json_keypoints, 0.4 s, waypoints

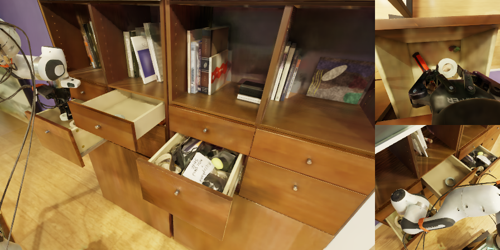R 484 399 -173, -10 7 -99, 0 100 7, 59. Camera 101 -595 320, 72 44 -53, 53 -85 2
{"arm": {"points": [496.3, 390.5, -54.2, 484.3, 359.6, -176.1, 484.2, 438.3, -170.5]}}

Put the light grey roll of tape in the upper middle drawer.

{"arm": {"points": [496.1, 307.4, 109.6, 482.2, 294.5, -10.5, 483.0, 333.4, -8.5]}}
